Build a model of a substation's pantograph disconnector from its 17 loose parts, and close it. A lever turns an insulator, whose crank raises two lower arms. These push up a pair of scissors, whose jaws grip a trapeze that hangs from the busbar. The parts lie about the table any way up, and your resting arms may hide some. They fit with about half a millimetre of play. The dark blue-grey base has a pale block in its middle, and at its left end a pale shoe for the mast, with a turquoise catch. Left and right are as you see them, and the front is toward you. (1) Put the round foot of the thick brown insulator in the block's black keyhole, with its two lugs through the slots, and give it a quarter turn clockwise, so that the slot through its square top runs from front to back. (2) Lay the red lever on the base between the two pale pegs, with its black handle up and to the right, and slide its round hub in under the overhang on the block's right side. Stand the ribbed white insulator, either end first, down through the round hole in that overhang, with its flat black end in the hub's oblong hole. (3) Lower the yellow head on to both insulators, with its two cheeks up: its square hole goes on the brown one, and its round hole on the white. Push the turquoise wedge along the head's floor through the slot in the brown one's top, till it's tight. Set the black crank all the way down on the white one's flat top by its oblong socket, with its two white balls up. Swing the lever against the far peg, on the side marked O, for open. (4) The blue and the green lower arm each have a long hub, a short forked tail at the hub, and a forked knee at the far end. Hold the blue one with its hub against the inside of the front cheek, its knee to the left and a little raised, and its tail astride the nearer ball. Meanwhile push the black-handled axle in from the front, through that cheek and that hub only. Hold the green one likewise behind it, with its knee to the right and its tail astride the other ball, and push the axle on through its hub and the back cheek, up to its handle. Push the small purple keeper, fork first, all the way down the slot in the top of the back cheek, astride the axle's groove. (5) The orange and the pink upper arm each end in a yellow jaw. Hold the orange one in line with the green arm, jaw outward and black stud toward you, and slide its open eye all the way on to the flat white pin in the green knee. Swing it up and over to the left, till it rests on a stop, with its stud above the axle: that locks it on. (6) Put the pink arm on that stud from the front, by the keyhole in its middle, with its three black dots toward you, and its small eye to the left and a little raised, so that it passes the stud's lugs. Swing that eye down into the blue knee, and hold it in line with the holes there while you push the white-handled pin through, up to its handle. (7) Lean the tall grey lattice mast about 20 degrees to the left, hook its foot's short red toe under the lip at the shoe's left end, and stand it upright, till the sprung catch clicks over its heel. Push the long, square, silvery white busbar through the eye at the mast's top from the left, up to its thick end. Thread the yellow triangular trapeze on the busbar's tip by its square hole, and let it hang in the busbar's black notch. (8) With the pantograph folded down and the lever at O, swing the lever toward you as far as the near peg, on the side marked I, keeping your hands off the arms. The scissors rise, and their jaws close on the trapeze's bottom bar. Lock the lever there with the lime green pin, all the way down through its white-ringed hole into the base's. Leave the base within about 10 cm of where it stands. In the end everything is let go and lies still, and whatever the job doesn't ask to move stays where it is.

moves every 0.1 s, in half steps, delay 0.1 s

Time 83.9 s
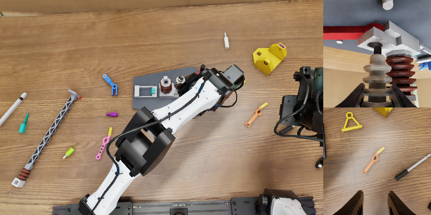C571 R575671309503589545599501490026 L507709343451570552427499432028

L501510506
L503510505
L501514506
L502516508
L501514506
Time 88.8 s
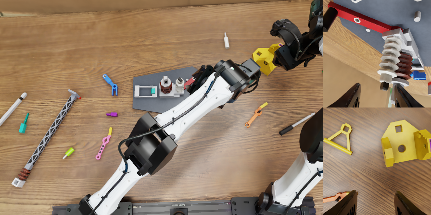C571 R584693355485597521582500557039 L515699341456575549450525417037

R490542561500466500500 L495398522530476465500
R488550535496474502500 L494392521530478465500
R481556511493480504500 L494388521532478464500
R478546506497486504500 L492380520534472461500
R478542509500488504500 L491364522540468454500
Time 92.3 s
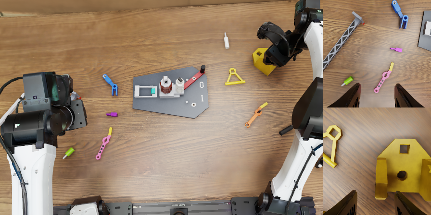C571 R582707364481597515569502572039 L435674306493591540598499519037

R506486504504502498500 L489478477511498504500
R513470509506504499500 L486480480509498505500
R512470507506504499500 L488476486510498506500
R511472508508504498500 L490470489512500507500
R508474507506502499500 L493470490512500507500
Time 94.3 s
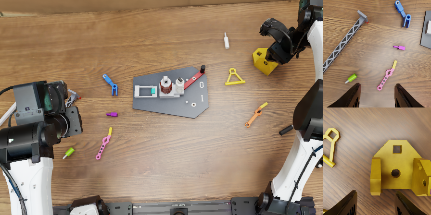C571 R583704365482597518570500572039 L433672302492590543598500519037

hold
R495524498496502500500
R489546496494504501500
R487564500494504501500
R483574497492504502500
R483572497491502500500
R485562492489502501500
R482562491487500502500
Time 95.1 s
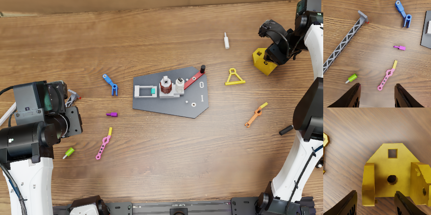C571 R583709368482596522572497570039 L433672302492590543598500519037

R480566492487498500500
R480570492487498500500
R479574488487498500500
R480578487485498501500
R480578487485498501500
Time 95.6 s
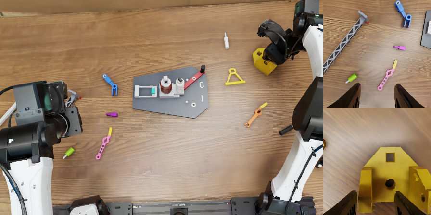C571 R583710369482595524572496570039 L433672302492590543598500519037

R480578490487498500500
R479580488485498501500
R481576485483498502500
R483570484483498502500
R483566484485498501500
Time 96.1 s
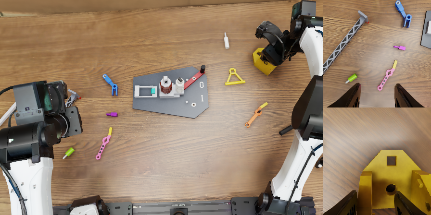C571 R582713370482595525572495570039 L433672302492590543598500519037

R483562484485498501500
R483564484485498501500
R483562484485498501500
R486554485487498500500
R493532490491500500500
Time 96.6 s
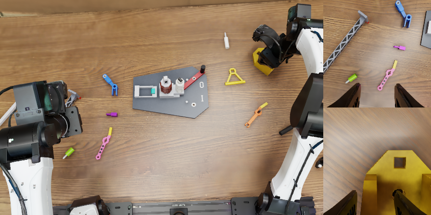C571 R580718369481596520571499570039 L433672302492590543598500519037

R501510497
hold
hold
hold
hold
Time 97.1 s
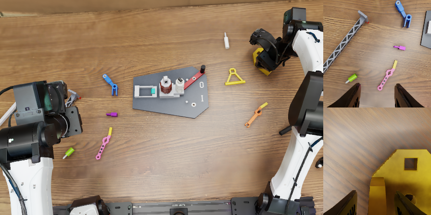C571 R580721368481597518571501570039 L433672302492590543598500519037

hold
R501498502500500500461
R501498502500500500461
R501498502500500500486
R501498502500500500487
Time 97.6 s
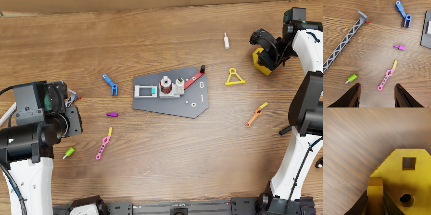C571 R580721368482597518571500570014 L433672302492590543598500519037

R501498502500500500487
hold
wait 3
R500470509506498499490 L509486505504500489500
R502440517511498499490 L519472511510502480500
R502418526517496498490 L525464515513504471500
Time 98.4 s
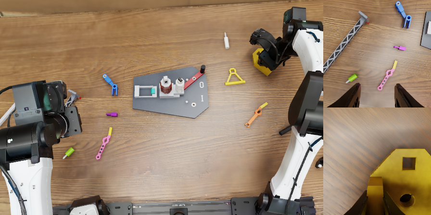C571 R580720367482597517571501570014 L433671303492589544598499520037

R493400526519490497490 L537478511508504462500
R479390512517484498490 L545494509502504454500
R475400508515484499490 L542504508499504458500
R457402499517478498490 L545514509498502459500
R441398489515476499490 L546522508498502459500
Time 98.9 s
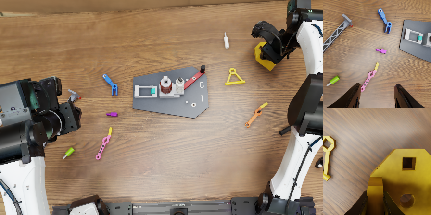C571 R579711368482597516569501573014 L437667304509587549596479520037

R430390479516474501490 L547532506497502457500
R423384480521474501490 L550540507496502455500
R422384478521474501490 L555540507495502453500
R422394469517476503490 L555534508496500455500
R420406468515476504490 L557534508495502453500
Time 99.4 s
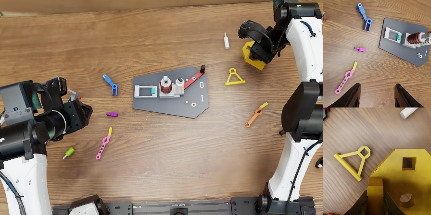C571 R564700361480597510557503582014 L445670307529581550588456520037

R421410470517476503490 L561534506495502453500
R420410468515476504490 L563536505495504453500
R419410466516476505490 L563536505495504453500
R420410468518476505490 L563538502495502453500
R419406471521478506490 L561538501493502454500
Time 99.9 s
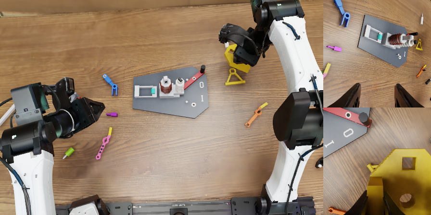C571 R550694355479598506547504588014 L452674310544573553577439520037

R417406467521478506490 L561540501491502455500
R419408466520478508490 L560542504491502455500
R421412465519478506490 L559544502490502456500
R420420464517478507490 L558548500490504456500
R417426463514478506490 L559550502490504456500
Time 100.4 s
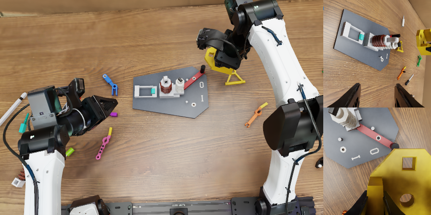C571 R534687349478597505533503594014 L460679315558559556562423517037

R421430461512480507490 L558552500488504457500
R420434464512480507490 L557552499485504456500
R422444463511480508490 L555552500486504458500
R420452464510478506490 L555554498486504458500
R419470462507476505490 L556554497486506458500
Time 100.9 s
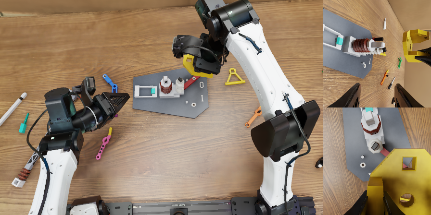C571 R518680341477597503518501598014 L468684321568541560545411510037

R425484465505474506490 L553554494482506460500
R436496469503476505490 L548554490480506463500
R454496478502482504490 L537548484479506470500
R470502488503486505490 L530540483481506476500
R483506493504490505490 L523530484487506482500
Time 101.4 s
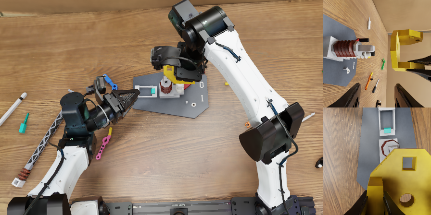C571 R506681335476597500505501600014 L475688326575524561525404507037

R491512495503492505490 L521528483490506485500
R496514487499492503490 L520528481490506489500
R497506488502492504490 L519530480490508489500
R495500489504492505490 L517528480491508491500
R495498489504492505490 L515528481492508493500
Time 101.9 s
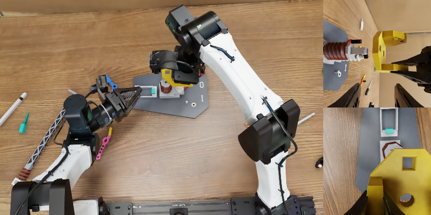C571 R505687335477597498504502600014 L477687328576518562520402504037

R496494487504492505490 L516528479492508493500
R494488487505492506490 L516528479493508495500
R495480489505494506490 L515530477491508495500
R497480486504494505490 L515530475489506496500
R497480486504494505490 L513530476489506496500
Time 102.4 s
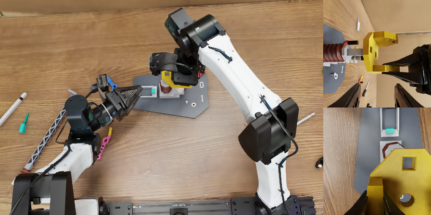C571 R505689336477597498503503600014 L478687328577515562517401503037

R497480486504494505490 L513530476490506498500
R497480486504494505490 L512528479492506497500
R497480488504494505490 L509522482493506499500
R496480493504496505490 L505512488496504500500
R496482497504498505490 L504504494
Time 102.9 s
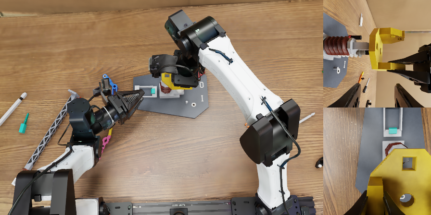C571 R505689334477597498501503600014 L479690326578516560516401506037

R497484499 L503504496
R498490501
R498496501
hold
hold
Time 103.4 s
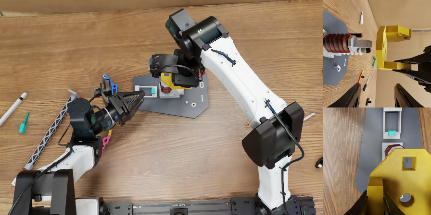C571 R505687334475597500501501600014 L479690325579517559516401507037

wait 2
R504504505500496500490
R507506510500494500490
R511508513499492498490
R509508513500490500490
R506508517500490500490
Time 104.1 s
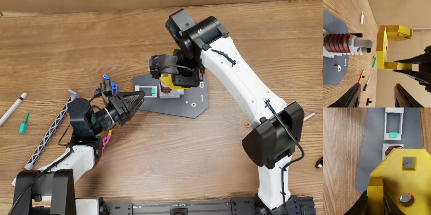C571 R504686333475597499496500600014 L479691325579517559516402506037

R505510515500490500490
R504514509499490498490
R505518506496494497490
R506518508496496495490
R505518506494500496490
